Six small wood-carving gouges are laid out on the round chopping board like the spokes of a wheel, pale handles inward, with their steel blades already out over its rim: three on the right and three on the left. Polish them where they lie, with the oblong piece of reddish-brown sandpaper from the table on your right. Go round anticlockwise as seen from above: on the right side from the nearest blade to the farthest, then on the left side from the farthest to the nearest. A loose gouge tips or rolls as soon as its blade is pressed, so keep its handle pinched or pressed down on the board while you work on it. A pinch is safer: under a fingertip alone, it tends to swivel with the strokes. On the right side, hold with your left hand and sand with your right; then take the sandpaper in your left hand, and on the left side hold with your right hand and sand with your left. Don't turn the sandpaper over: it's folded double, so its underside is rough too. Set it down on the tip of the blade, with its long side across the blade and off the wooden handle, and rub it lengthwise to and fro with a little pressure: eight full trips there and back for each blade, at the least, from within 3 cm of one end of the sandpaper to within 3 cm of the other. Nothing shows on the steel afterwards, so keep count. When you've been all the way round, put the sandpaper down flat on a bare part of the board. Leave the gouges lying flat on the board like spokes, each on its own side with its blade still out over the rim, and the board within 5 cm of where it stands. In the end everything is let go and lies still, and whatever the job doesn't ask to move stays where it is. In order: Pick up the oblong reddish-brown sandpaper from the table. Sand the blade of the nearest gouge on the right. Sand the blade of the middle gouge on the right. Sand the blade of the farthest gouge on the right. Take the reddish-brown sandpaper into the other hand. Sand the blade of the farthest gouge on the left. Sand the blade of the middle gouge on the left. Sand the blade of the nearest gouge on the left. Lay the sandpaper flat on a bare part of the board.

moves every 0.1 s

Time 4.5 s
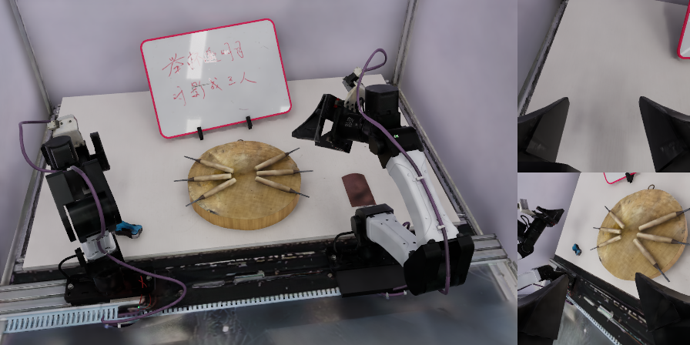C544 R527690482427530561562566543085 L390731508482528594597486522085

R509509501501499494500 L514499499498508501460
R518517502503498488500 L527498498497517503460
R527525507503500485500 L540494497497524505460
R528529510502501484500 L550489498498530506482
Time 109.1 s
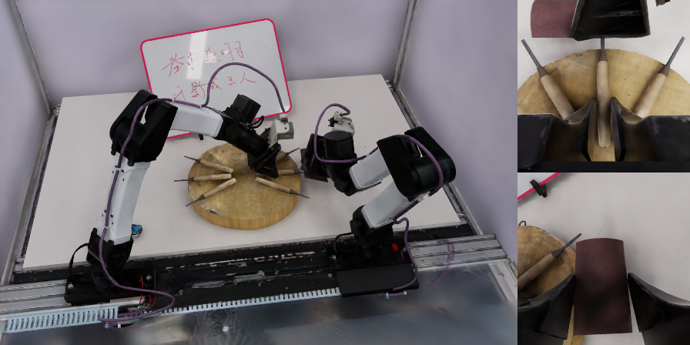C544 R538742520482537591595532506066 L516749505577564503507496400015

R488480520509495503490 L473552470485499517490
R490493501502495502490 L472552470485499518490
R493509489495496501490 L472552470485499518490
R495509489495497501490 L472552470485499517490
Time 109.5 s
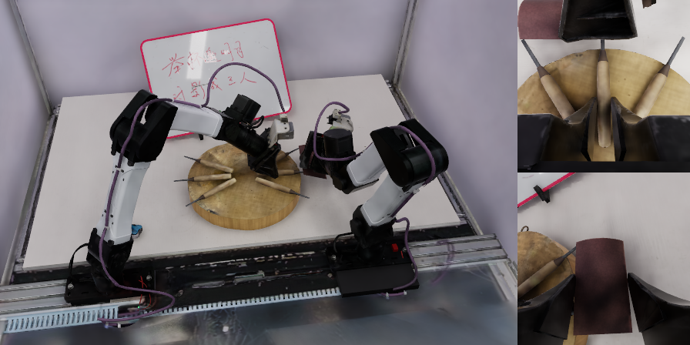C544 R538742522481536591594532507066 L516749505577564503507496400015

R500513477491498499490 L472552470485499518490
R503516465487498498490 L472552470485499517490
R507522454483499496490 L472552470485499518490
R508523462485500496490 L472552470485499517490
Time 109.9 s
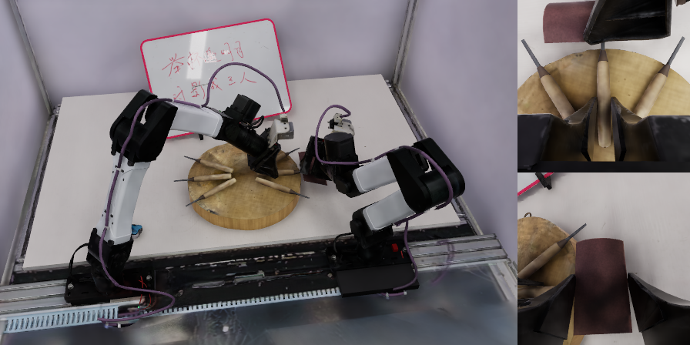C544 R537741514479540589594533507066 L516749505577564503507496400015

R508516461485501495490 L472552470485499517490
R507507458485501495490 L473552470485499517490
R506506461486500495490 L472552470485499518490
R500502478492497498490 L472552470485499518490
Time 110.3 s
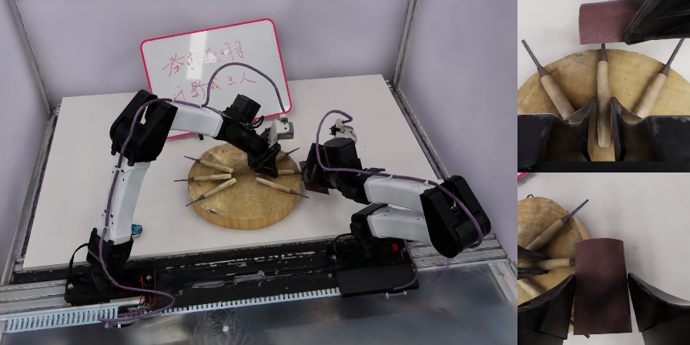C544 R537740504477545586594534507066 L516749505577564503507496400015

R496498499500497501490 L472552470485498518490
R493492521507497502490 L472552470485498517490
R492489535511496502490 L472552470485498517490
R492486542515496502490 L472552470485499518490
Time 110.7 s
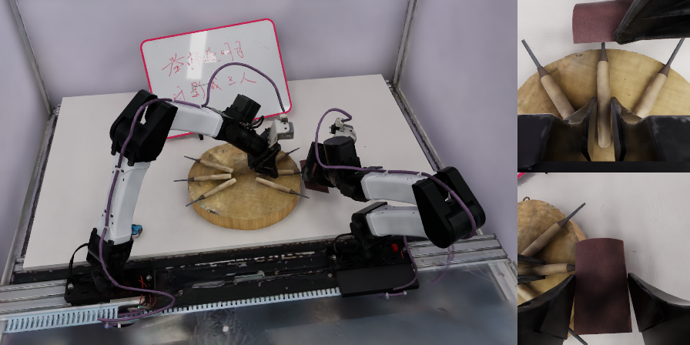C544 R538742509480545587594533505066 L516749505577564503507496400015

R490478546518496503490 L473551471485499517490
R488470547520495503490 L472552470485499518490
R488467549520495503490 L472552470485499518490
R488467539517495503490 L472552470485499518490
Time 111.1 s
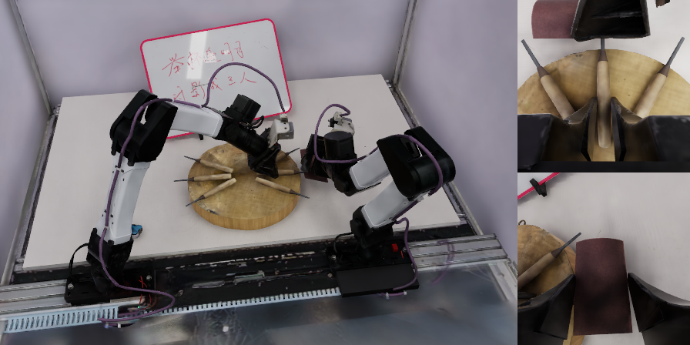C544 R538742520482538591595532506066 L516749505577564503507496400015

R488480520509495503490 L472552470485499518490
R490493501502495502490 L472552470485499518490
R493508489495496501490 L472552470485499518490
R495509489495497501490 L472552470485499518490
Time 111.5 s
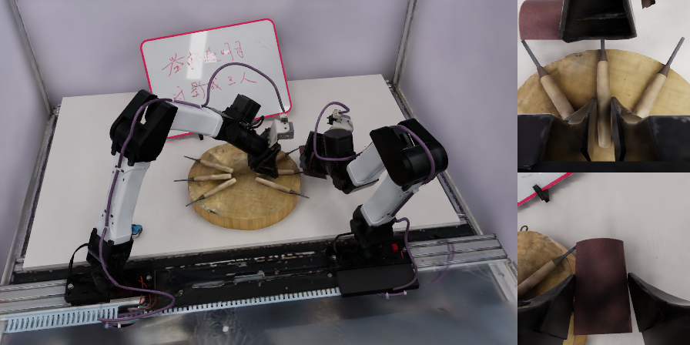C544 R538742522481536591594532507066 L516749505577564503507496400015

R499513477491498499490 L472552470485499518490
R503516465488499498490 L472552470485499518490
R507521454484499496490 L472552470485499518490
R508523462485500496490 L472552470485499518490
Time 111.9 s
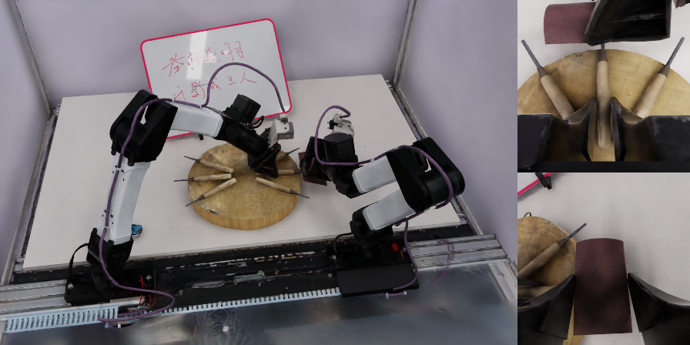C544 R537742514479540589594533508066 L516749505577564503507496400015

R509516462485501495490 L472552470485499518490
R507508459485501495490 L472552470485499518490
R505506461485500495490 L472552470485499518490
R499502478492497498490 L472552470485498518490
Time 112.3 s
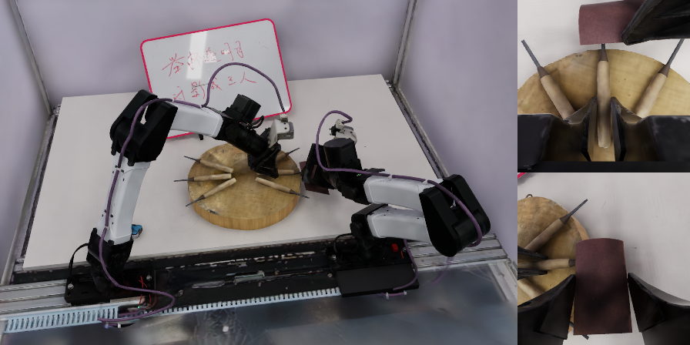C544 R537741505478545586594534507066 L516749505577564503507496400015

R496497499500496501490 L472552470485498518490
R494493520507497502490 L472552470485498518490
R492489534511496502490 L472552470485498518490
R491486542515496502490 L472552470485498518490
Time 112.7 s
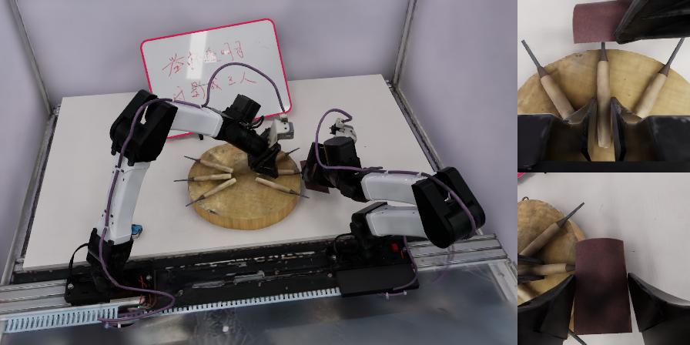C544 R538742509480545587594533505066 L516749505577564503507496400015

R489478547518496503490 L472552470485499518490
R488471548520495503490 L472552470485499518490
R488467549520495503490 L472552471485498518490
R488467539517495503490 L472552470485498518490
